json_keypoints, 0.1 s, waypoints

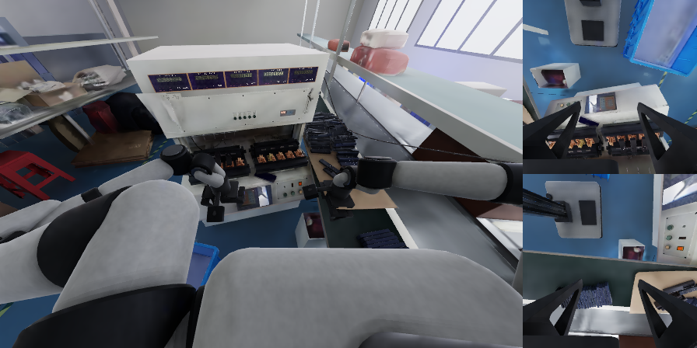R 346 -179 257, -1 0 -100, 100 0 -1, 89. L 349 183 264, -1 -3 -100, -2 100 -3, 89. Base. Camera 65 60 715, 70 0 -72, 1 -100 0
{"right": {"points": [347.4, -179.5, 377.2, 291.7, -179.4, 257.8, 400.5, -179.2, 256.7]}, "left": {"points": [350.8, 187.5, 383.9, 348.1, 237.9, 262.2, 350.0, 128.9, 265.8]}, "base": [0.0, 0.0, 0.000]}

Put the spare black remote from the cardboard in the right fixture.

{"right": {"points": [347.3, -179.5, 377.1, 291.6, -179.4, 257.7, 400.4, -179.1, 256.6]}, "left": {"points": [350.8, 187.5, 383.9, 348.1, 237.9, 262.2, 350.0, 129.0, 265.8]}, "base": [9.8, -0.2, 0.003]}
